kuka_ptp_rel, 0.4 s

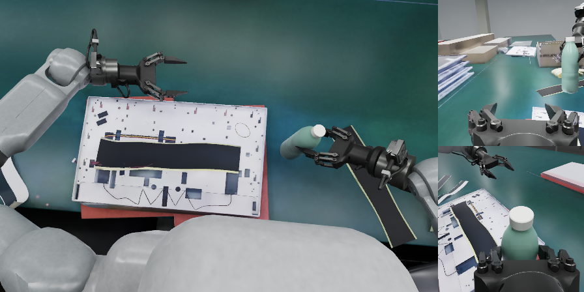R joints 45 -18 -99 121 54 -12 -43, 345 -204 246, 35 76 -55, 88 -47 -10, 60. L joints 12 -28 36 -85 -54 -11 54, 483 123 255, 17 -95 -26, -99 -16 -5, 84. Camera 115 -2 1073, 22 2 -97, 9 -100 0

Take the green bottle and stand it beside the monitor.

R: PTP_REL {A1 -4.28, A2 -7.36, A3 4.02, A4 1.38, A5 -9.87, A6 1.25, A7 -4.84}
R: GRIP(18.6)
L: PTP_REL {A1 1.94, A2 1.00, A3 -2.92, A4 0.27, A5 0.07, A6 -0.01, A7 1.99}
L: GRIP(85.2)
